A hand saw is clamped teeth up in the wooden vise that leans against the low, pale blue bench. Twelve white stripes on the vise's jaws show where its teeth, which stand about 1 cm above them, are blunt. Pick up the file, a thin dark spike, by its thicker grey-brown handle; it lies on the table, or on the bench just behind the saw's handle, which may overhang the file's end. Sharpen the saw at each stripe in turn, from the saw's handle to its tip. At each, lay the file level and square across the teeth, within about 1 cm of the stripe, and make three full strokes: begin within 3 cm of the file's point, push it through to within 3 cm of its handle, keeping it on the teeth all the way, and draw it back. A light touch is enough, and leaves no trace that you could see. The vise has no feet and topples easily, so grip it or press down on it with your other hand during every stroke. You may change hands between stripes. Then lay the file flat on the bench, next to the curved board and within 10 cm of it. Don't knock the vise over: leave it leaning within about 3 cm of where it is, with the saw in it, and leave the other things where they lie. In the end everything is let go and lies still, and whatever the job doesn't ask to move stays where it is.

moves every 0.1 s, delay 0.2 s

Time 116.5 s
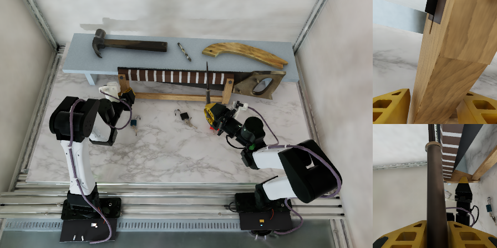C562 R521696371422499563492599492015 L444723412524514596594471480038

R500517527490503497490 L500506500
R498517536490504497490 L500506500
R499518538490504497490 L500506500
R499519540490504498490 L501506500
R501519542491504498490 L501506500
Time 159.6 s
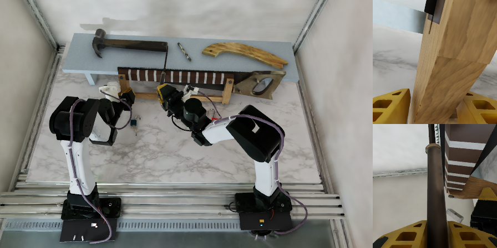C562 R478696391429498570490599492015 L444723412524514596594472480038

R514514450492492496490 L501506499
R516516450492492495490 L501506499
R517517452492492495490 L500506499
R512499467497494500490 L500506499
R506481483501496505490 L500506499
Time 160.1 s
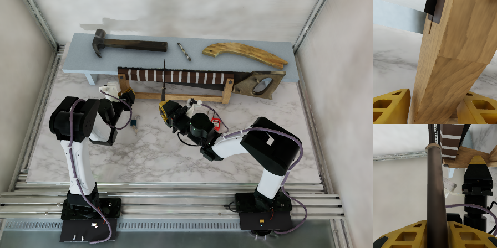C562 R481695372423501563493599490015 L444723412524514596594472480038

R496483494501498505490 L500506499
R490485496501499504490 L500506499
R485487497501499504490 L500506499
R485491500 L500506499
R489500502498501501490 L500506499
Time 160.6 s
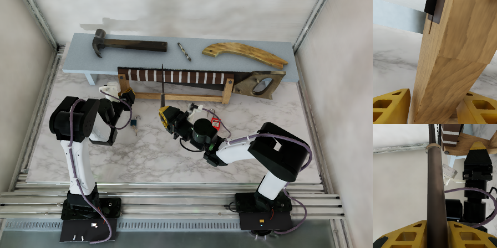C562 R480693367420500560492599490015 L444723412524514596594472480038

R492503503 L500506499
R493502502 L500506499
R492502502 L501506499
R492504501 L501506499
R494503501 L501506499
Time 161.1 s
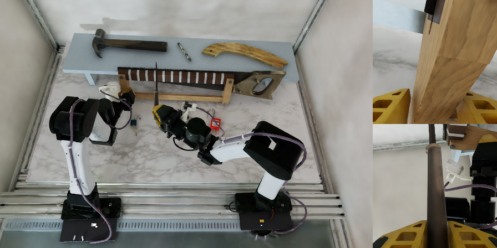C562 R476692367420499560491599491015 L444723412524514596594472480038

R497501501 L500506499
L500506499
L500506499
L500506499
L500506499
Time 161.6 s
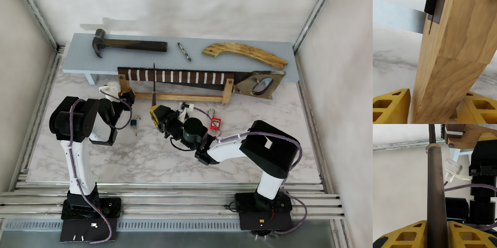C562 R474693367420499560492599490015 L444723412524514596594472480038

L500506499
L500506499
L500506499
L500506499
L500506499
L500506499
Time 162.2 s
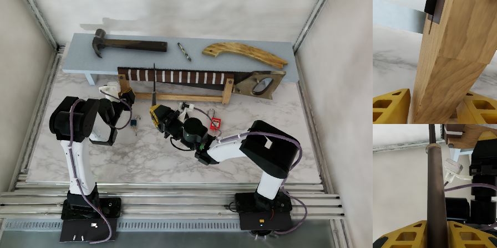C562 R474692367420499560491599489015 L444723412524514596594472480038

L501506499
L501506499
R504513499498500496490 L501506499
R507526499496500493490 L500506499
R508532498494500491490 L500506499
R508536497492500491490 L500506499
R504529510494502493490 L500506499
R501525524495505495490 L500506499
R498522532495506495490 L500506499
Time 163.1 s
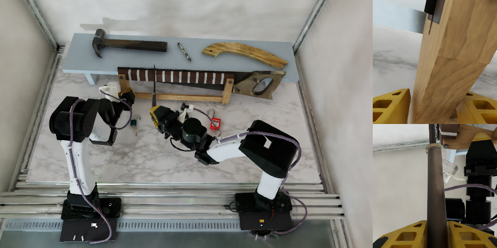C562 R474694367420501560493599488015 L444723412524514596594472480038

R499522539495507496490 L500506499
R499523542495507496490 L501506499
R498524544495507497490 L501506499
R500523545496507497490 L501506499
R501523545496507497490 L500506499
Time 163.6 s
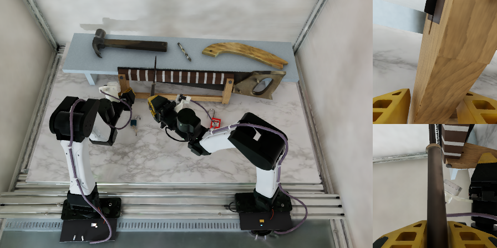C562 R471695381425500566491599490015 L444723412524514596594472480038

R502523543497507497490 L500506499
R503519514496502496490 L500506499
R505516484496498495490 L500506499
R506513465495495495490 L500506499
R509513454494493494490 L500506499
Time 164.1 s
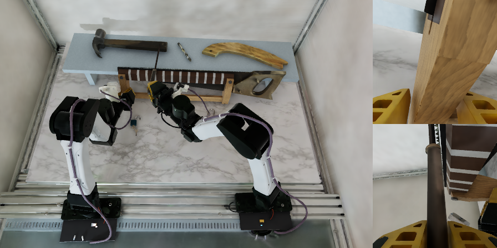C562 R469696396431497572487599492015 L444723412524514596594472480038

R509513449494492494490 L500506499
R511513448494492494490 L501506499
R513514449494492494490 L501506499
R516515449494492493490 L500506499
R517516451494492493490 L500506499
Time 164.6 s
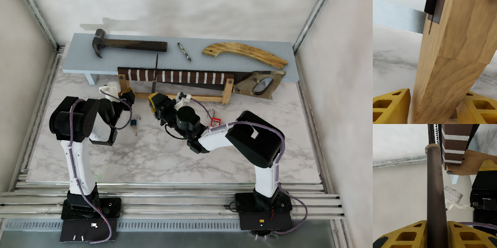C562 R471695380425500567490599490015 L444723412524514596594472480038

R510518480494497495490 L500506499
R502520509494501496490 L501506499
R497521528494504496490 L500506499
R495522538495506496490 L500506499
R497523542495507496490 L500506499
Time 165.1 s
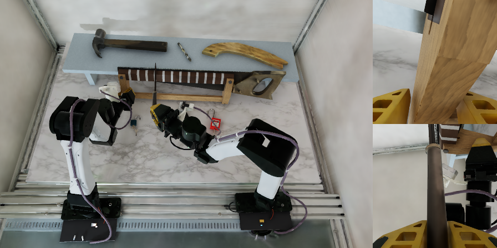C562 R473695371422501562493599489015 L444723412524514596594472480038

R497524543495507497490 L501506499
R499523544496507497490 L501506499
R501523545496507498490 L500506499
R503523544497507498490 L500506499
R504519514496502496490 L500506499
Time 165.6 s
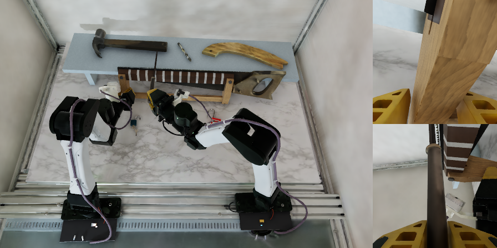C562 R469695388428499569489599491015 L444723412524514596594472480038

R505516485495498495490 L501506499
R505513465495494495490 L500506499
R508513453494493494490 L500506499
R509513448494492494490 L500506499
R510513447494492494490 L501506499
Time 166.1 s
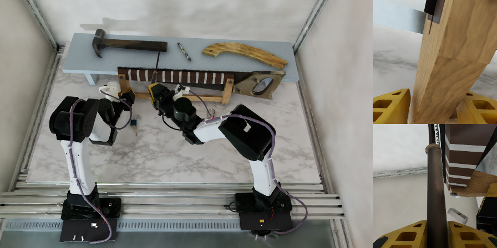C562 R470696392430498571488599491015 L444723412524514596594472480038

R514515449494492493490 L501506499
R516515450494492493490 L501506499
R518516451494492493490 L500506499
R510518480494497495490 L500506499
R502520509494501496490 L500506499
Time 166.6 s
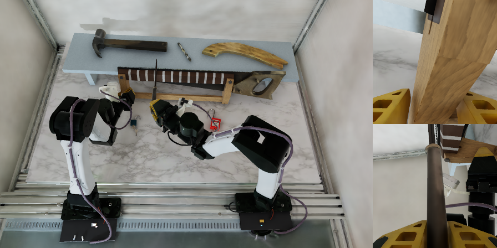C562 R473695373423501564492599489015 L444723412524514596594472480038

R497521528494504496490 L500506499
R494522539495506496490 L500506499
R496524542495506496490 L500506499
R497524543496506497490 L501506499
R499523544496506497490 L501506499
